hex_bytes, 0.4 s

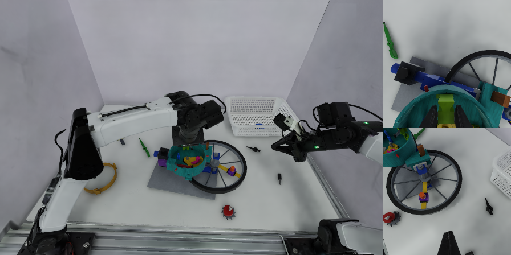R 297 455 425, -61 67 43, 58 0 82, 0. L -7 482 474, -7 86 51, 99 -1 14, 15. Camera 666, 2 66 75, 100 -2 0

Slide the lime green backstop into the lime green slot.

800800800800800800FFF7C88027FE8187F87EAFFF
